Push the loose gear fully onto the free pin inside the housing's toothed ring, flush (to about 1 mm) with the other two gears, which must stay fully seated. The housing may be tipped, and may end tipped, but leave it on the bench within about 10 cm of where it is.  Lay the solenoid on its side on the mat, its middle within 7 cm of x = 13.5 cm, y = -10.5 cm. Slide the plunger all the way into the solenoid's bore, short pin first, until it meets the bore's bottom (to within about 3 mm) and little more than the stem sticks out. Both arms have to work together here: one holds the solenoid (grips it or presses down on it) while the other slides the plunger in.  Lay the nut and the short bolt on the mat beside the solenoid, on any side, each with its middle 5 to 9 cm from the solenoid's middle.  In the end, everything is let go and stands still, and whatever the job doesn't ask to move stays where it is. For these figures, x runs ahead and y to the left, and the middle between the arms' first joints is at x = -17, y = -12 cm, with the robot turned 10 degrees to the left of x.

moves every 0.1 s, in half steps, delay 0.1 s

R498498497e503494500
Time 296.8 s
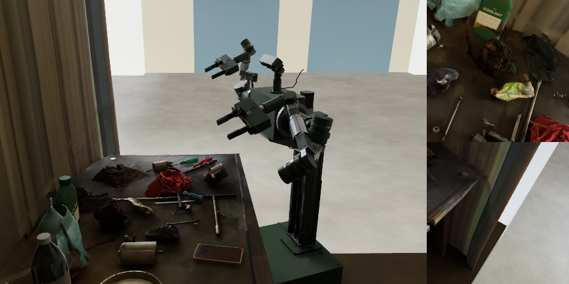C520 R495604819413538468456473586086e554623909 L511616596412536469457468585086e577628546

R493490488497502500500e513478497
R488482474496504501500e524456492
R479476460497504502500e530434487
R474474444498502504500e531414478
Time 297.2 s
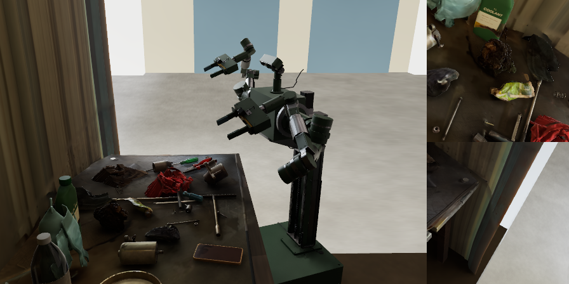C520 R493601814412536468458475587086e557617908 L511616596412536469457468585086e577628546

R470478425498500504500e527396469
R466486407500496503500e518378455
R469498388503488500500e504366444
R474516368505482496500e486360430
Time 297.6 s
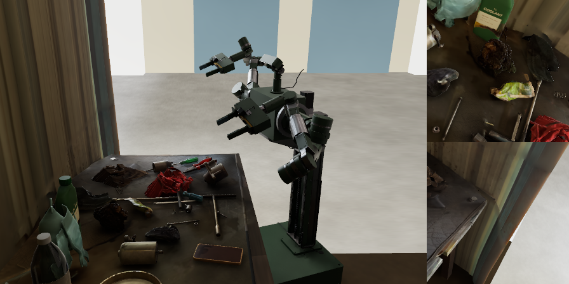C520 R487597796412533465457475586086e561594900 L511616596412536469457468585086e577628546

R484538355505476491500e467358415
R498562347509470485500e448366404
R518582347510464480500e431378394
R538598354508462474500e420398390
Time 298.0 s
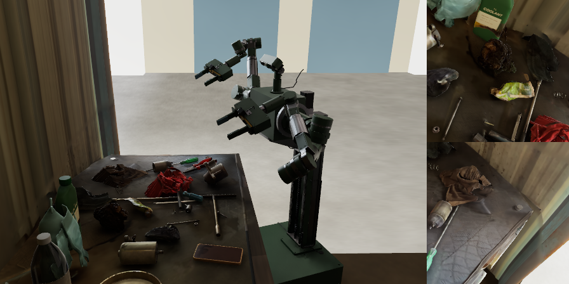C520 R485607764424541450438476575086e553566882 L511616596412536469457468585086e577628546

R557608367507462469500e413414388
R571606389507464469500e414436395
R577596413507468469500e418454404
R574578435506472472500e432470421
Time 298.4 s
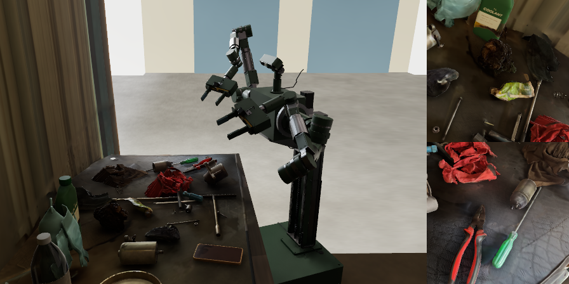C520 R498628738451557434416489553086e536549861 L511616596412536469457468585086e577628546

R558556457504480479500e449482441
R534532476502490486500e469490463
R511512491501496494500e488496484
R500502497
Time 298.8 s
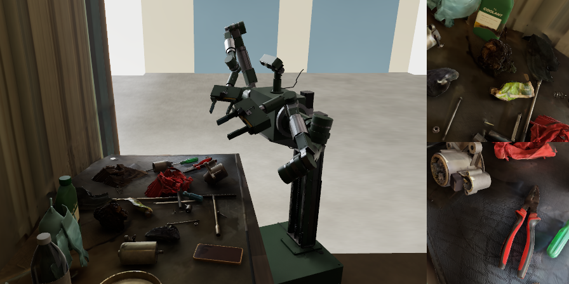C520 R509638730467564430409499542086e527546850 L511616596412536469457468585086e577628546

hold
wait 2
L498502501499502498500e498500501
L492512506495506491500e494500502
L484524512491512479500e486500505
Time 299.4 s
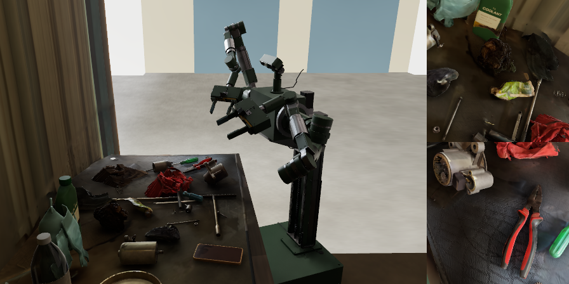C520 R509639730468564430409500542086e526546850 L511617597412537470458470585086e577628546

L481532518488518471500e479502509
L478538524484524467500e475502510
L477544533483532462500e473502511
L479546539487536460500e470506513
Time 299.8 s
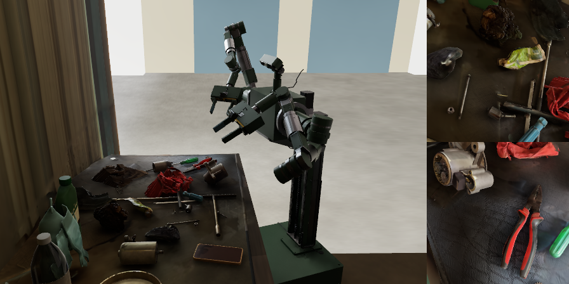C520 R509639730468564430409500542086e526545850 L506624601419554478467489594086e573629547

L484546545487542460500e468506515
L488544550488546461500e468506515
L492540552493548465500e469508516
L498534552495548468500e471510515
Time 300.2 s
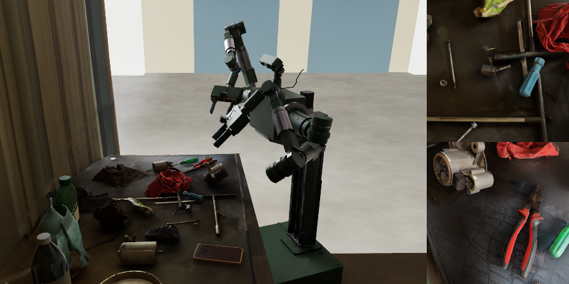C520 R509639730468564430409500542086e526545850 L503634611434575496499505600086e566630550

L501528550498546474500e474506515
L503522546501542479500e477508513
L504514538502534483500e481506512
L505508529501526489500e485502509
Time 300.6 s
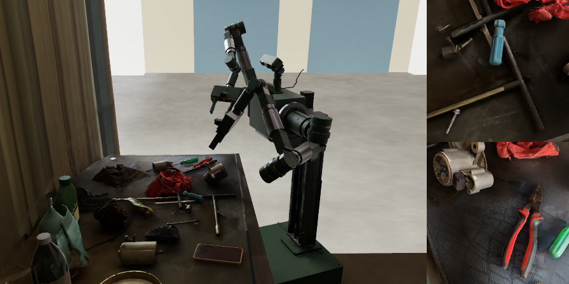C520 R509639730468564430409500542086e526545850 L503640621451586513532503595086e561631553

L503504518502516493500e491502505
L501502507500506497500e497502502
hold
hold
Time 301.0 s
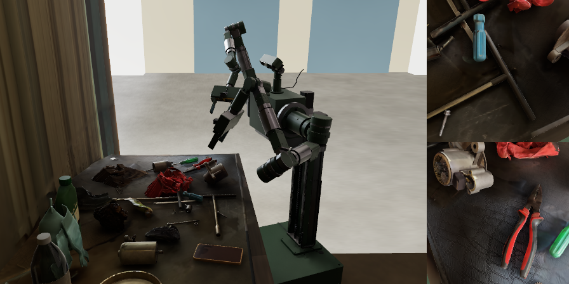C520 R509639730468564430409500542086e526545850 L504640624457588519542501591086e559632555

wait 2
L497504502500502497500e497500502
L489514516498510491500e481498512
L482526532495520484500e462496527
L476536544493530475500e445494540
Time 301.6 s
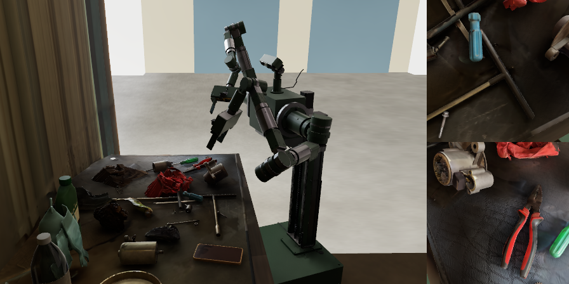C520 R509639730468564430409500542086e526545850 L502642626462590520547500588086e556631557

L473546556494538469500e435492553
L471554568493542465500e428492564
L472560575495544464500e423490577
L476562580496546462500e425492586
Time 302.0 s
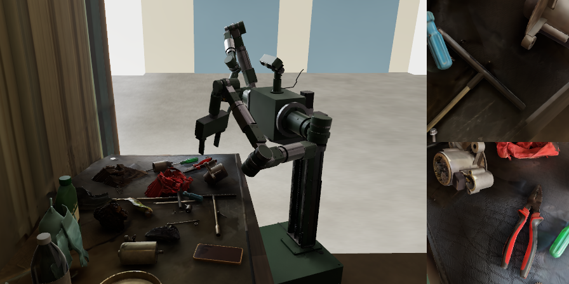C520 R509639730468564430409500542086e526545850 L496653639492597522570490571086e542630569

L481562580497546464500e428492594
L486558579498544468500e435496596
L489554574500540470500e444496597
L491550567502536473500e453496592
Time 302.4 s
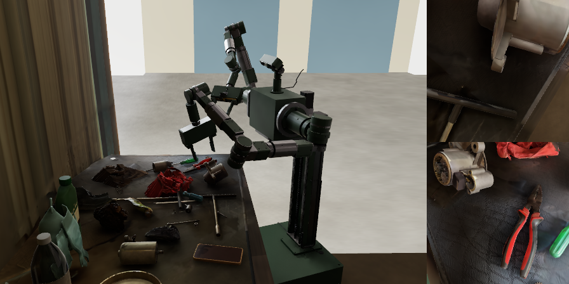C520 R509639730468564430409500542086e526545850 L492666656524595518585470544086e528628588

L494542558503530478500e462498582
L497534548502522483500e471500570
L498524537501516489500e480500553
L499512521502510493500e489500531
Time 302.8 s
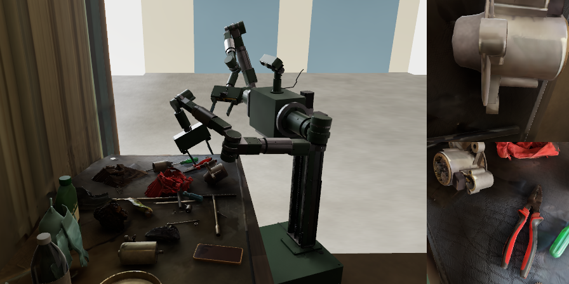C520 R509639730468564430409500542086e526545850 L491675667542590512587457525086e520628604

L501504507e496500511
hold
hold
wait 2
L504510502500500500460
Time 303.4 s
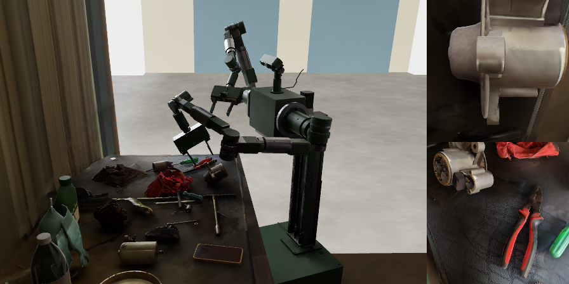C520 R509639730468564430409500542086e526545850 L491676669544589512586454522086e519628607

L505518504500500500460
L505518504499500498466
L503510500500500500484
L503510500500500500494
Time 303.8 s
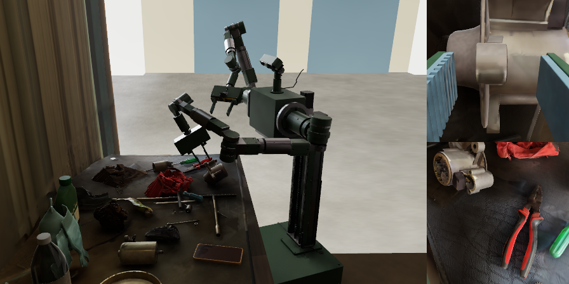C520 R509639730468564430409500542086e526545850 L492678670545589512586454522039e519630607

L504512502e502492493
L504512502e502492493
L504512499
L503508500
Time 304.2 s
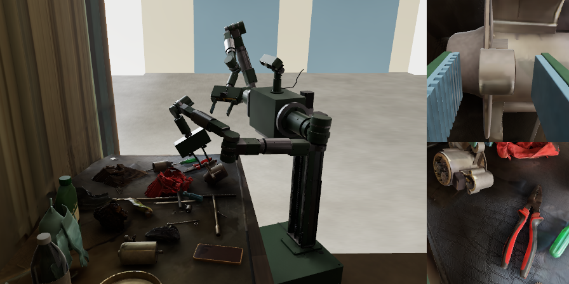C520 R509639730468564430409500542086e526545850 L492681670545589511586454522036e519630607

L503506500
L504508502
L504508502
L503508500
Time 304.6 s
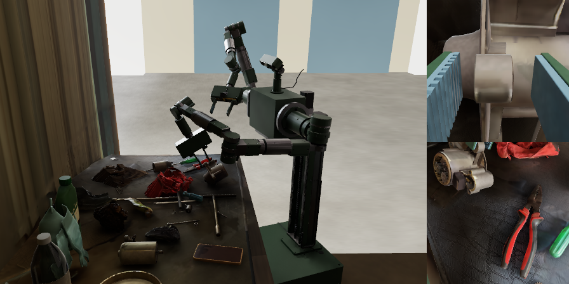C520 R509639730468564430409500542086e526545850 L493683671545589511586454522036e519630606

L503506500
L503506500
L503506500
hold
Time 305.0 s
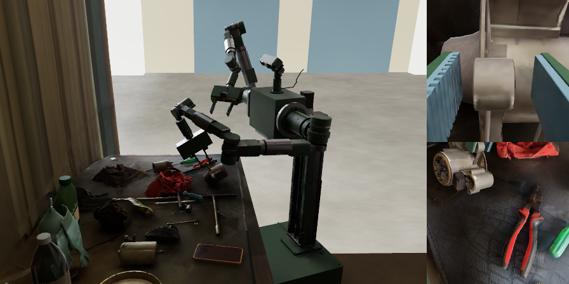C520 R509639730468564430409500542086e526545850 L494684671545589511586453522036e519631605

L500502500
L502504499
L503506500
L503506500
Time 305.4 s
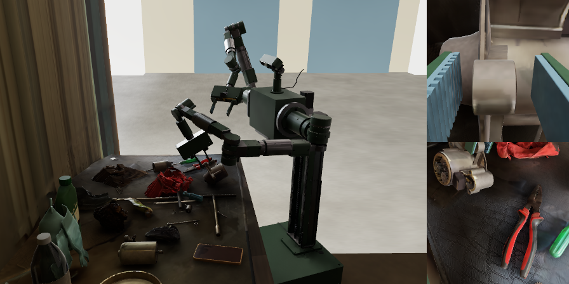C520 R509639730468564430409500542086e526545850 L494685671545589511586454522036e520632605

L503504500
L501502502
L500502500500500500464
L500500500500500500464
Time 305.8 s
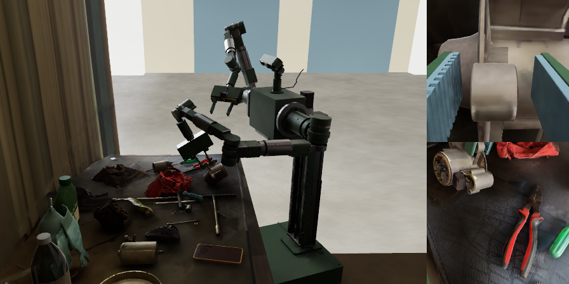C520 R509639730468564430409500542086e526545850 L495686671545589511586454522027e520632605

L500500500500500500481
L500500500500500500483
L500500500500498500483
L500500500500500500483
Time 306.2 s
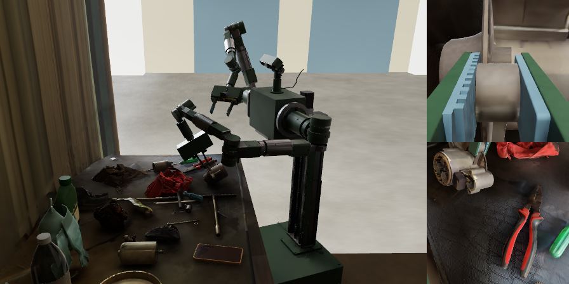C520 R509639730468564430409500542086e526545850 L494686671545589511586454522017e520632605

L500496500
L500492500
L500494500
hold
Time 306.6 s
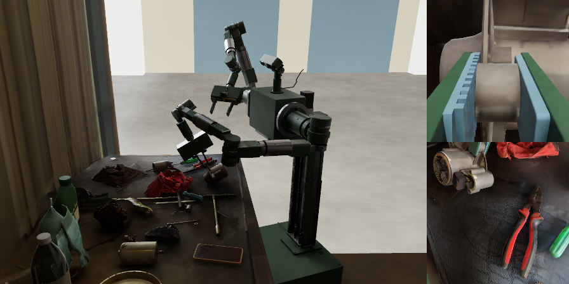C520 R509639730468564430409500542086e526545850 L494686671545589511586454522017e520632604

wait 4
L504500495500484500490
L504500489500470500490
L503500485500468500490
L503500485500468500490
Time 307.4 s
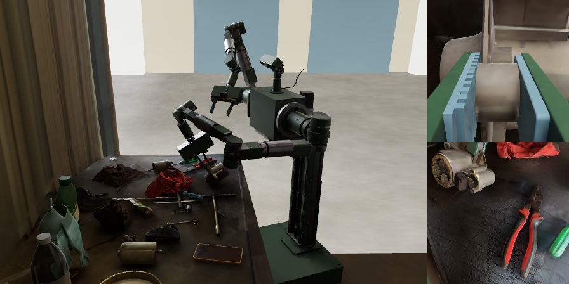C520 R509639730468564430409500542086e526545850 L495686669543589517582454535017e522633599

L505500484501468502490
L505500486501468502490
L505500486500466500490
L505500486500466500490
